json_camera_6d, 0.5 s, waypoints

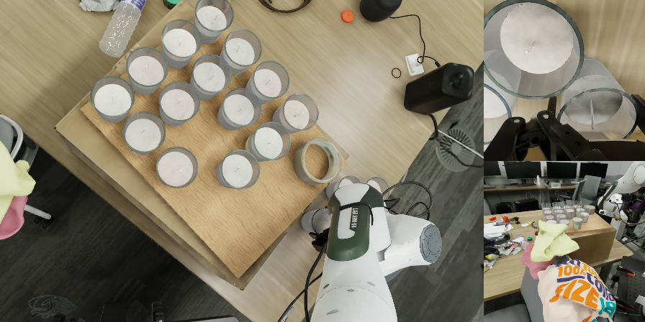R 193 151 1128, -42 -1 91, -57 78 -26, 67. Camera 1114, 26 -12 -96
{"arm": {"position": [0.193, 0.151, 1.128], "rotation": [0.705, 0.627, 0.333, -0.570, 0.779, -0.260], "gripper": 0.067}}

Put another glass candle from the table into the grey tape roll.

{"arm": {"position": [0.230, 0.126, 0.915], "rotation": [0.490, 0.837, 0.246, -0.791, 0.545, -0.279], "gripper": 0.026}}
